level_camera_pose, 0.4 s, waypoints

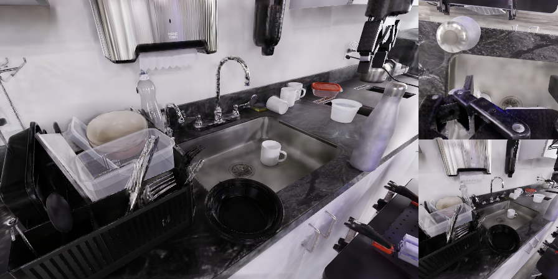R 384 110 500, 3 100 -6, -79 -1 -61, 89. Camera 405, -1 50 87, 100 3 0
R596528375503600494421499439089

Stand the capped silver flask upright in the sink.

R612527377501600499422500437089
